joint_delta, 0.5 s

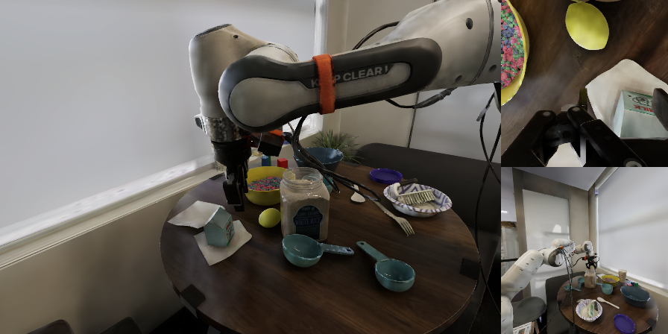R joints 24 40 5 -57 -15 96 -7, 684 300 105, 10 -16 -98, -60 77 -19, 62. Camera 293 622 393, 68 -62 -38, -70 -71 -8

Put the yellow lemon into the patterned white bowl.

R521517486525446438420501
